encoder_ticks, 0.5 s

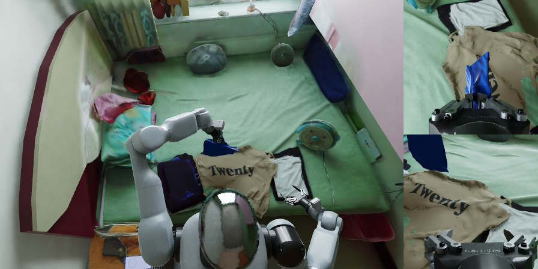R joints -95 67 71 94 6 -5 -63, 292 -444 187, 70 35 -62, 47 -88 3, 93. L joints -49 -79 104 -72 -68 8 43, 545 -72 343, -1 -44 -90, -96 25 -11, 10. Camera -23 49 1462, 49 1 -87, -2 -100 -2
965,2809,2861,3123,2117,1994,1336,93,1487,1151,3231,1229,1269,2143,2537,10

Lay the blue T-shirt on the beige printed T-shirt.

978,2744,2840,3086,2090,2022,1306,86,1557,1086,3158,1344,1326,2151,2577,0
